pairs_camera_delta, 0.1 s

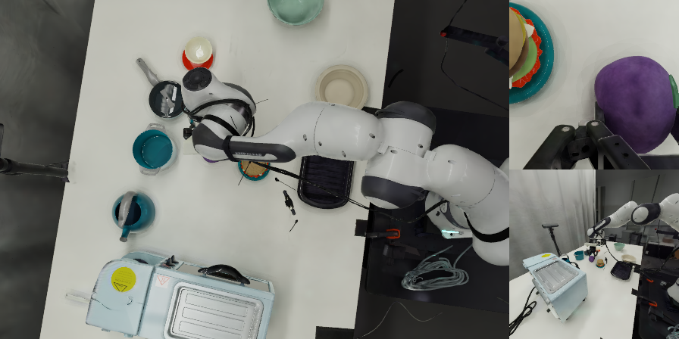R -126 -69 1351, 1 40 92, -100 6 -1, 56. Camera 1378, 1 -6 -100

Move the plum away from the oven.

position x=-3 y=+1 z=+2 rotation rx=+0.0 ry=+0.1 rz=+0.0 grip=+26
